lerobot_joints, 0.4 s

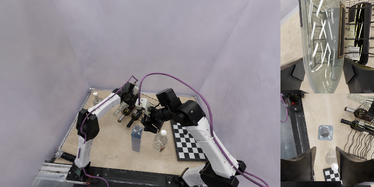R joints 43 85 114 -79 -24 -29, 187 -49 363, 12 71 -70, 99 -15 2, 50. L joints -27 121 112 -42 -13 10, 493 100 170, 64 -8 -76, -44 -85 -28, 82. Camera -94 -27 873, 70 3 -72, 8 -100 3
{"right_j1.pos": 43.2, "right_j2.pos": 84.9, "right_j3.pos": 114.2, "right_j4.pos": -78.8, "right_j5.pos": -24.3, "right_j6.pos": -29.2, "right_grip.pos": 57, "left_j1.pos": -27.4, "left_j2.pos": 121.0, "left_j3.pos": 112.5, "left_j4.pos": -42.3, "left_j5.pos": -12.9, "left_j6.pos": 10.0, "left_grip.pos": 94}

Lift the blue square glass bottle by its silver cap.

{"right_j1.pos": 43.8, "right_j2.pos": 86.0, "right_j3.pos": 112.7, "right_j4.pos": -78.3, "right_j5.pos": -24.3, "right_j6.pos": -28.7, "right_grip.pos": 57, "left_j1.pos": -27.3, "left_j2.pos": 121.0, "left_j3.pos": 112.5, "left_j4.pos": -42.3, "left_j5.pos": -12.9, "left_j6.pos": 10.0, "left_grip.pos": 47}
